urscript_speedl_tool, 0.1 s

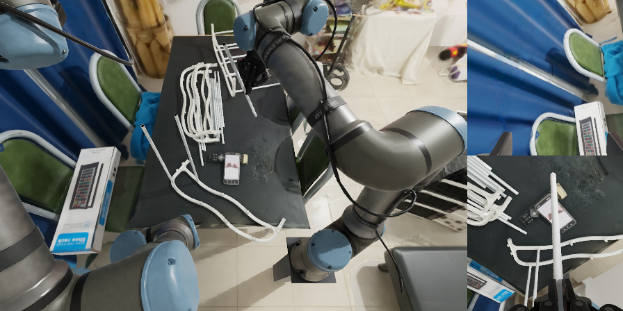R 44 563 599, -26 92 -29, 73 -1 -68, 9. L -405 230 465, -53 65 54, 78 62 1, 88. Camera 972, 0 86 52, 100 0 0

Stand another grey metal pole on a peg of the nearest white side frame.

speedl(in_tool([0.017, -0.019, 0.022, -0.04, 0.06, -0.02]), a=5) # right
rq_move(254) # right
speedl(in_tool([0.000, 0.000, 0.000, 0.00, 0.00, 0.00]), a=5) # left
rq_move(0) # left
